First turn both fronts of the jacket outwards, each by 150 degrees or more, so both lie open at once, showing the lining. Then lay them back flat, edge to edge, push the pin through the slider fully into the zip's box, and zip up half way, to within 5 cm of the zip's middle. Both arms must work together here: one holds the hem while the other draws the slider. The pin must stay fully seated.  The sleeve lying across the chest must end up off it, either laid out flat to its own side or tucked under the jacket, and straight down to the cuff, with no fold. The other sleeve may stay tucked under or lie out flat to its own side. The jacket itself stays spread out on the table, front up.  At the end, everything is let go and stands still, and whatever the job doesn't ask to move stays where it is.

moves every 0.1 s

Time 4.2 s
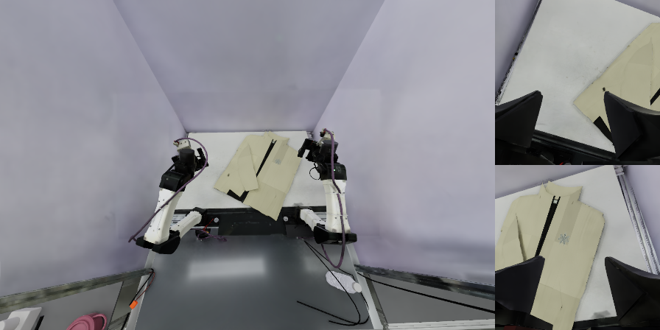C559 R581658364509548587597516481086 L426659350478552582594489532086

R497519502492493496460 L512516502493513504460
R495539504483487492460 L524532505486527508460
R494554507477484491460 L528545507481533511460
R495563509473484491460 L528549509480533511460
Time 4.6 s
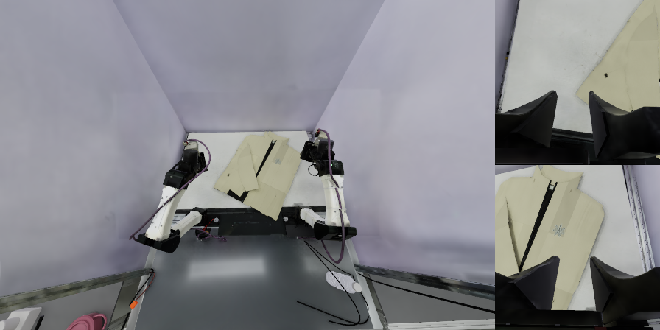C559 R581667366505559581599508488035 L431668351491563577599497514036

R496562508473485492460 L524547510481531511460
R496557506475485492473 L522545511482529510473
R495552505477485492500 L521542512483529510500
R493552505477484492500 L521543512484529510500
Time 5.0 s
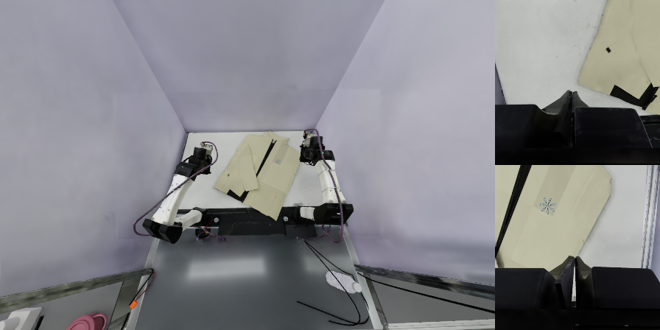C559 R581686370501578562600499499000 L437684353503579561599507487000

R493554505476484492500 L521545511483529510500
R494554504475484492500 L521546510483529509500
R495551504475485492500 L523546510483530509500
R495548504476485492500 L523547509482531509500
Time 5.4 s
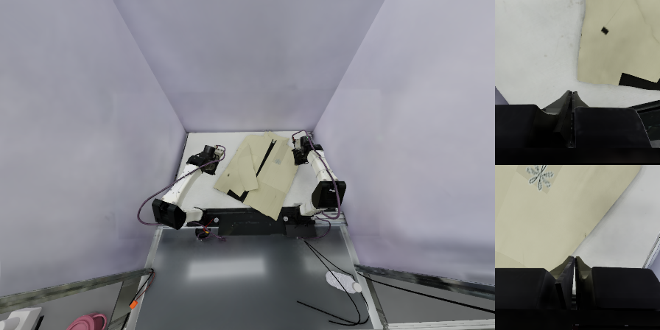C559 R579706372499592538599495515000 L442699356507591542591511461000

R495541510479486493500 L523546509482530509500
R496537515482486493500 L523545510482529508500
R497531518490491495500 L522541514487524506500
R497528518497495497500 L522535520492520503500
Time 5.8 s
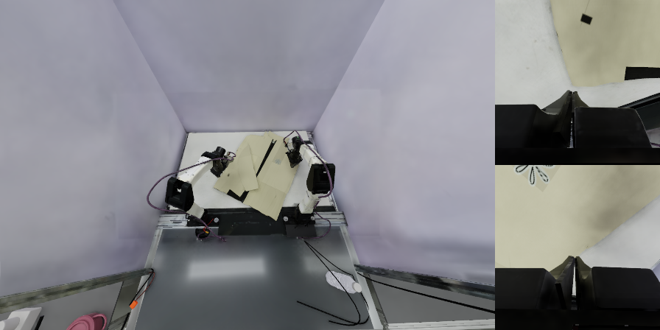C559 R577721376499598520596495526000 L448716357505598518578507438000

R498523512501498498500 L520529522500512499500
R498522510503499498500 L517526522505506497500
R499527498499499498500 L510527510503503498500
R499531489495499498500 L503533495497502500500
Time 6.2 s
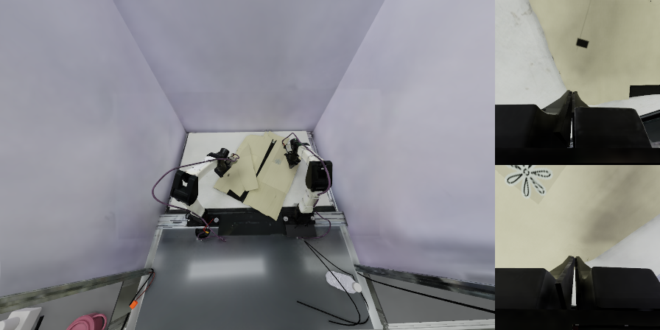C559 R577728378500598521596495527000 L451724361506598518575507434000

R499522490495499498500 L501527491495502501500
R499511494497499498500 L502516494496502500500
R499503499 L504505500
L504501501
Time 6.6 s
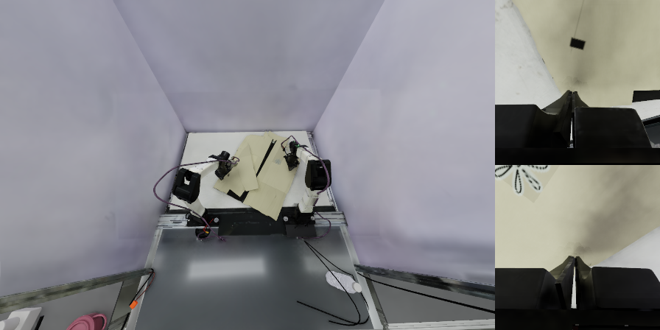C559 R577732376500598518596495527000 L450730359505599515575506434000

R499500497 L504501500
R500500497 L503501499
R500500497 L503501499
R500500497 L502501499
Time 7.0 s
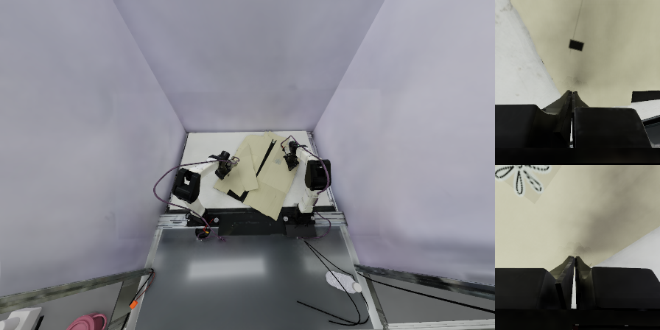C559 R577732376501598519596494528000 L450730359506599515574505433000

R500500497
R500500498
R500500498
R501500498
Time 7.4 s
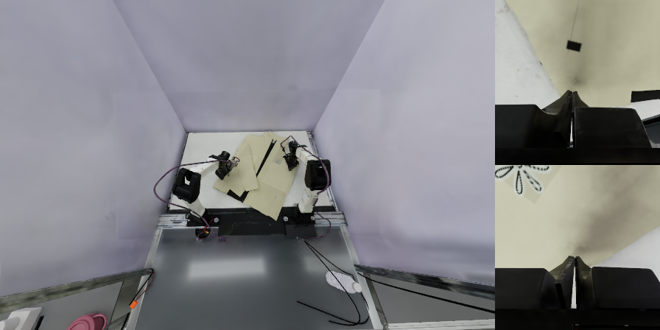C559 R577732376501598519596494528000 L451730359507599514574505432000

R500500498
R500500498
hold
hold
R500502501 L501502502501500500500
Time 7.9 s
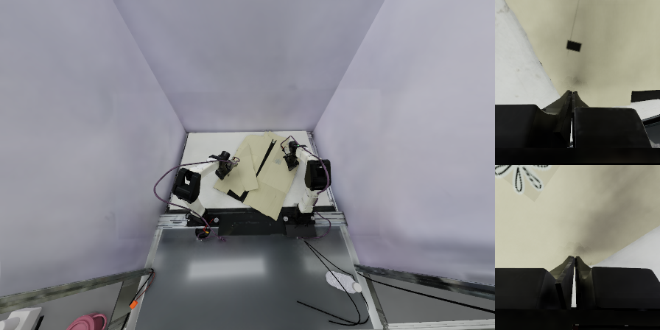C559 R577732376501598518596494528000 L451730359507599514574505432000

R500505504501500501500 L501504504502500500500
R500506505502500501500 L502506505
R500509505 L501508504
R500510504 L500510502
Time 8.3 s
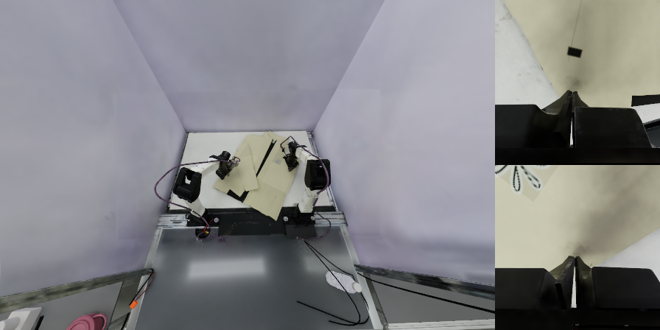C559 R577734375501599517596494528000 L452731360507599515573505432000

R500509504 L499509500
R500510505 L498510499
R500510506 L498510499
R500509506 L499509499
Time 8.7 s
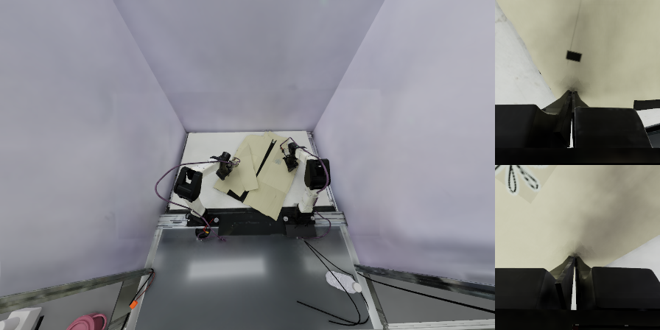C559 R577736375501599517596494528000 L452733360507599515573505432000

R500509505 L499510500
R500509505 L499510500
R500509505 L498509500
R500500500500500500500 L500500500
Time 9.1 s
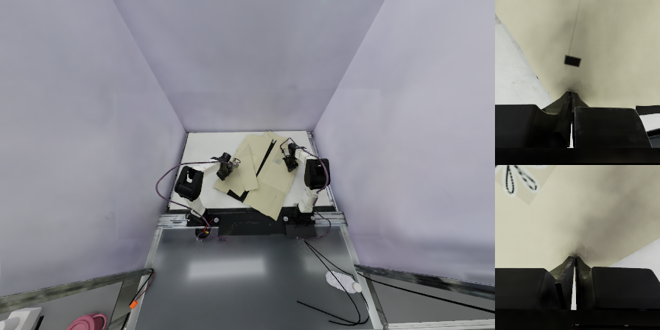C559 R577737375501599517596494528000 L452735360507599515573505432000

L500500500
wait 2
R497501503501501500500 L498501499500500500500
R494503505501502501500 L496502498
R486503508502503502500 L489503491500500501500
R478503511503503503500 L483504484
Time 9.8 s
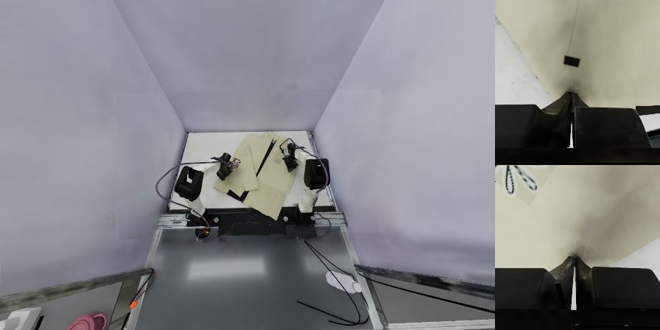C559 R576737375503599517596493528000 L452736360508598516573506432000

R469503515504503504500 L476504475500500502500
R464503518505504505500 L470503466498500503500
R458500523507504507500 L466504460496499504500
R455500524508503508500 L465505457496499504500
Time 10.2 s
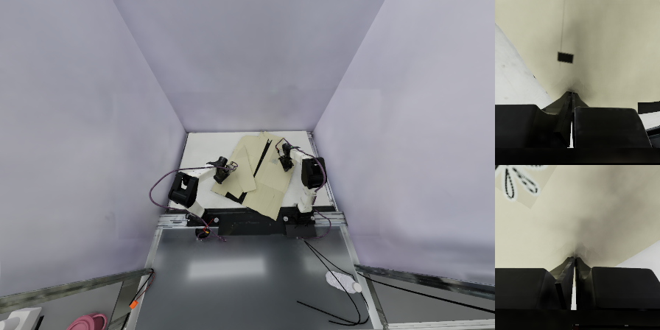C559 R569738377503598517596492528000 L446735353508598519572507431000

R453501527508503508500 L466505456495499504500
R452500528509503509500 L467504455495499504500
R451500530510503510500 L468504457495498504500
R450500531511503511500 L469505457495498504500
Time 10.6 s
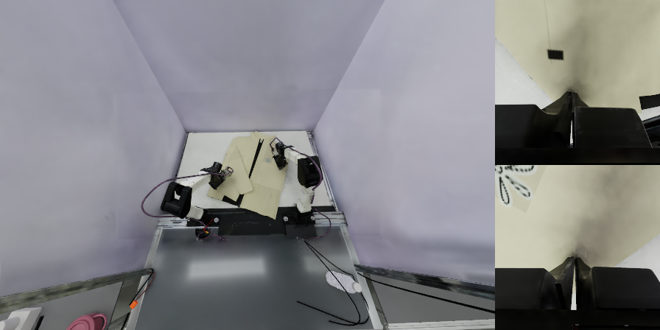C559 R558738381501597522596493529000 L439735343507598520572509431000

R450500532511502511500 L473505459494497504500
R451500534511501511500 L476506460494496504500
R457499536511500511500 L486505462494494503500
R462499537511500510500 L493506463494493501500
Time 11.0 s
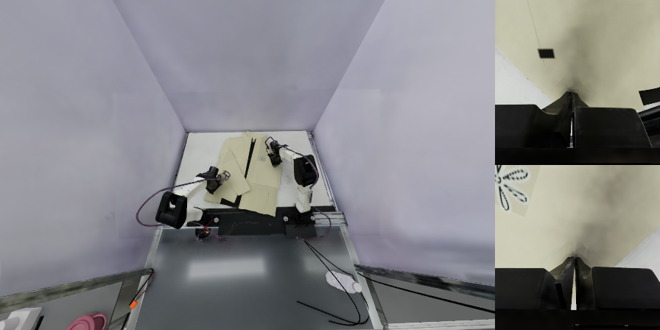C559 R549738388497596529595494529000 L435735336506598520573510432000

R471500538511500510500 L505505463493492499500
R478501539511500508500 L516506463493491497500
R483501536510500508500 L523506464493492496500
R487501532509500507500 L524506468493492495500
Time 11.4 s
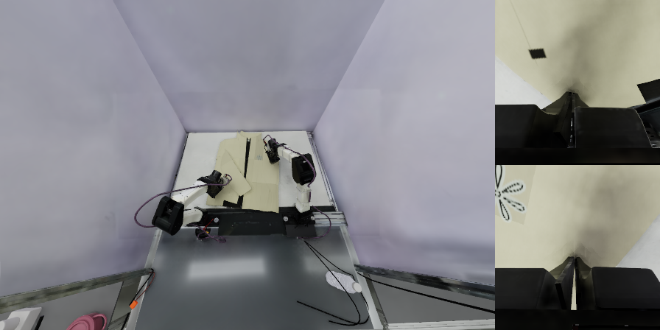C559 R545738395494593535595495529000 L439736329505598518574509433000

R490502527508500507500 L522506473494492495500
R491503522506500506500 L517506479494492495500
R492503520505500506500 L516505481495494495500
R492503518504500505500 L515504482495497495500
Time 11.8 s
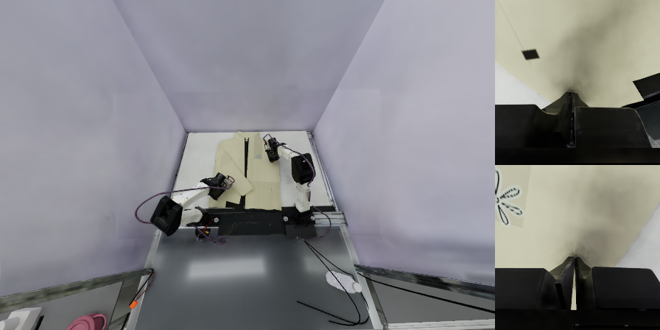C559 R545737398493592538596495529000 L443736325505598518575508435000

R493503517504500505500 L515503482495499495500
R493503516503500505500 L514502482495500495500
R495503515503500505500 L512501484495500495500
R494503515503500505500 L511501484495500496500
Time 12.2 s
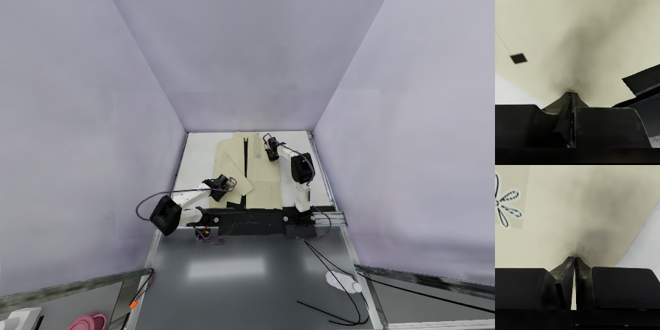C559 R544737400493592539596495529000 L446736323507598516573506432000

R495504514503500505500 L510501486496500496500
R495504513503500505500 L508501488496499496500
R495503512503500505500 L505501490497498496500
R495504512502500504500 L503502492497497497500
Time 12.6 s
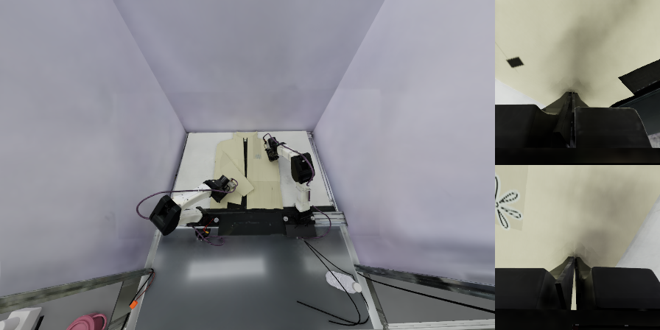C559 R544737400492592539596495529000 L448736322509598515571504430000

R495504511502500504500 L502502492497497497500
R500500500500500500500 L500500500500500500500
R500500500
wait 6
R503501501500499500500 L505501501500498499500
R507502501500498500500 L510502503501496498500
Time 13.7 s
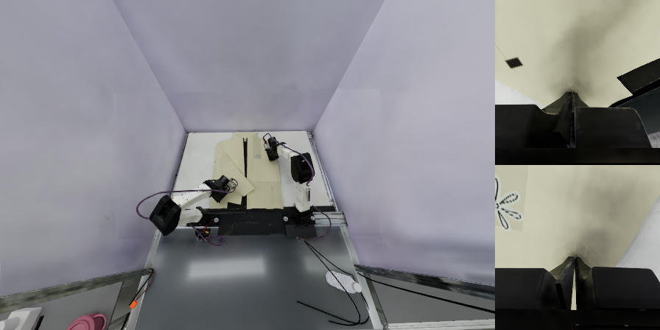C559 R544737401492592539595496529000 L449736321509598515571504430000

R517503502500498498500 L520503504500495497500
R528503503500498497500 L530502506499494496500
R540504503500499496500 L542501507497494494500
R549504502500499495500 L550499510498494492500
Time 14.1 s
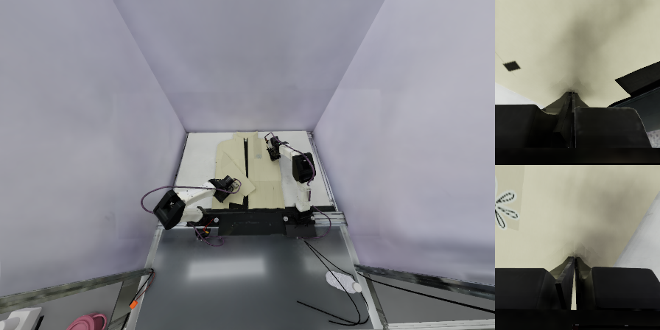C559 R548737402490592539595497532000 L454736321506599511572504431000

R555504501499500494500 L554498511498494491500
R561504499499501492500 L556497512499495491500
R564505499499502491500 L555497512500495492500
R564505497499501490500 L552498512501496494500
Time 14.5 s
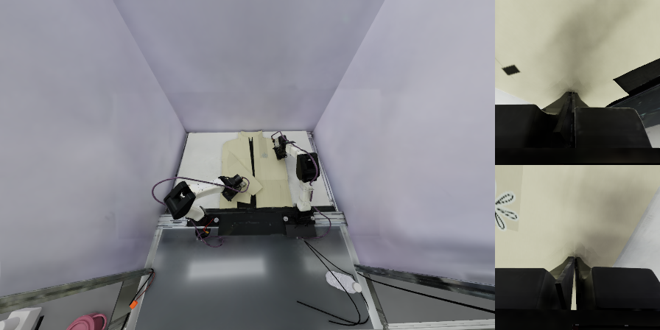C559 R560737404491591540595496531000 L468736322510599508573498432000

R564505495499501489500 L550498510501496495500
R563505494498501489500 L548499508500496496500
R560504492498501489500 L544500506499497497500
R555505491498501489500 L539499505499497497500
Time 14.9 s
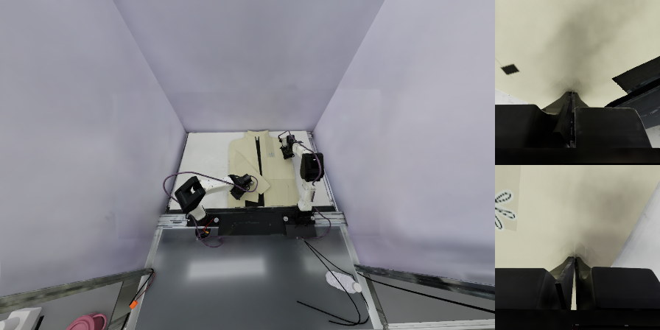C559 R575737405495591540595492530000 L481736324512599508573496432000

R548505491498501490500 L533500504499497498500
R536505491497501491500 L521501502499497499500
R532506491497502492500 L519501503
R530505490497503493500 L516502503500499499500
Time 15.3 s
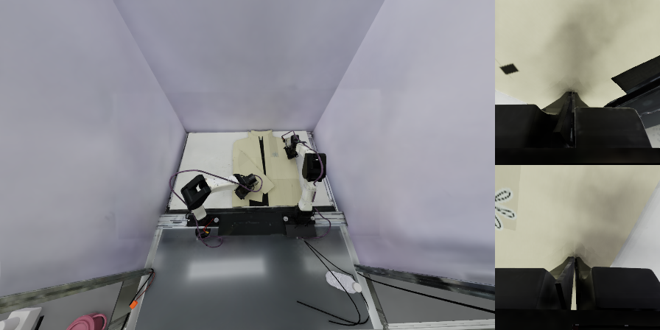C559 R581737405497591541595489531000 L487736325513599507574495432000

R530505490497503493500 L517502503
R529506491497504493500 L517503503
R528506491497504493500 L516503503
R527506491497504494500 L515502504500500499500
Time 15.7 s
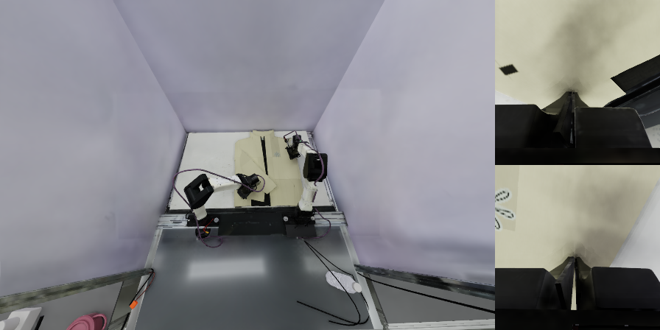C559 R585737405499591541595488529000 L491736325514599507573495432000

R526506491497504494500 L515501504
R525506491497504494500 L514501504
R522506491497504494500 L511501503
R519506492497503495500 L508501503
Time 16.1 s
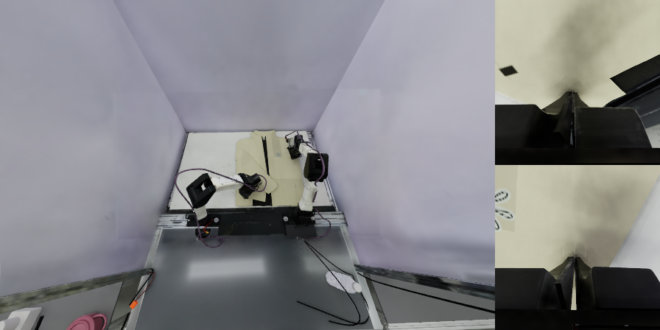C559 R587737405500591541595488528000 L493736325514599507572495431000

R517506492497503495500 L507502503
R517507492497503495500 L506502503
R500500500500500500500 L500500500500500500500
hold
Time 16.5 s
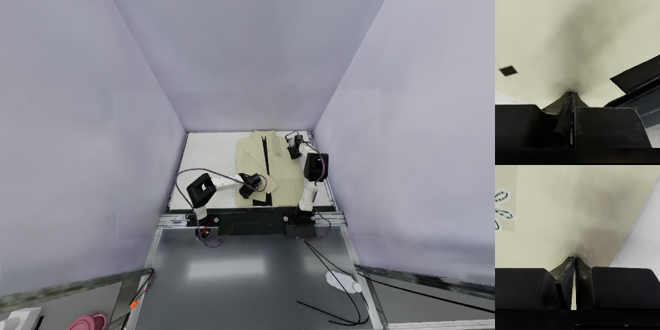C559 R588737405500591541595488528000 L493736325513599507572495431000

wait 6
R501495496498500500500 L495492497499500502500
R500489492496500500500 L490483494497500504500
R500483492496500500500 L490475494497500504500
R500476495 L492467495498500504500
R501470501 L501462503500503500500
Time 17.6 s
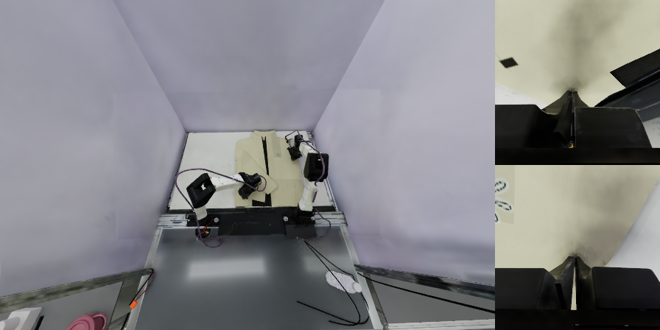C559 R587736402500594535595490529000 L491733324509600504573496431000

R501466504 L507459508502505498500
R499461507506498501500 L518462519504515495526
R497457511510497502500 L525465528506524494526
R494448507518493507500 L536470540508532493523
